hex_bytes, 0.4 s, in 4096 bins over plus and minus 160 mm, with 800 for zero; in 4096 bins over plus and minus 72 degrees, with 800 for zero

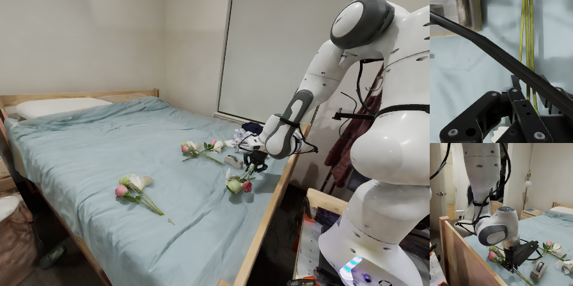R 237 480 718, -18 97 18, 82 25 -52, 26. Camera 537, 4 42 91, 100 -10 0

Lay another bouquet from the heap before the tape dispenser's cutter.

7FC8208877FF7FE809EF9
